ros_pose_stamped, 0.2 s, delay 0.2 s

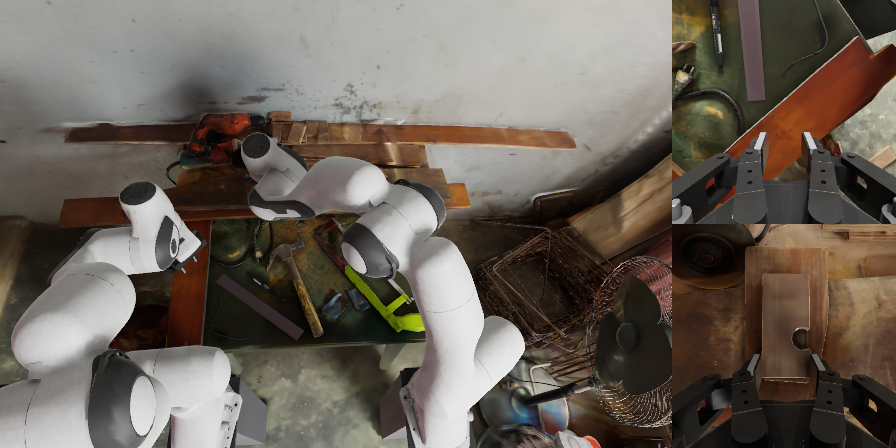R 619 147 126, 33 2 -94, -5 -100 -4, 41. L 320 349 192, 1 0 -100, -78 63 0, 31. Camera -168 -15 1196, 51 -3 -86, -4 -100 2
right_pose: {position: {x: 0.6186, y: 0.1475, z: 0.1263}, orientation: {x: -0.985, y: 0.029, z: -0.169, w: 0.018}}
right_gripper: {position: 0.0414}
left_pose: {position: {x: 0.3198, y: 0.3489, z: 0.1924}, orientation: {x: -0.430, y: 0.903, z: 0.000, w: 0.004}}
left_gripper: {position: 0.0313}

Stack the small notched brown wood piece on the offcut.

right_pose: {position: {x: 0.6192, y: 0.1465, z: 0.1259}, orientation: {x: -0.985, y: 0.029, z: -0.169, w: 0.017}}
right_gripper: {position: 0.0077}
left_pose: {position: {x: 0.3196, y: 0.3490, z: 0.1923}, orientation: {x: -0.430, y: 0.903, z: 0.000, w: 0.005}}
left_gripper: {position: 0.0311}
